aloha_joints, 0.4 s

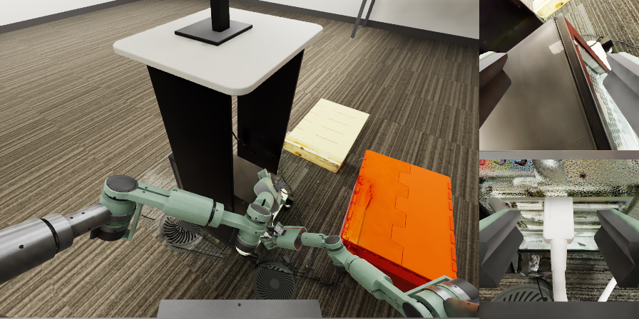R joints 115 -94 -92 -24 83 32 -104, 567 -121 272, 41 59 -69, 82 -57 0, 51. L joints 27 108 8 -60 -11 67 -55, 626 -126 567, 73 -25 -64, -65 -52 -55, 62. Torso joints 367. Base. Camera 107 2 1256, 68 0 -73, 0 -100 0
[0.469, 1.878, 0.132, -1.044, -0.192, 1.161, -0.957, 0.82, 2.007, -1.646, -1.607, -0.425, 1.452, 0.553, -1.822, 0.67, 0.367, 0.000, 0.000, 0.000]

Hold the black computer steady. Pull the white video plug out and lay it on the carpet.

[0.474, 1.872, 0.137, -1.044, -0.184, 1.148, -0.964, 0.74, 2.012, -1.648, -1.602, -0.409, 1.465, 0.553, -1.843, 0.60, 0.367, 0.000, 0.000, 0.000]
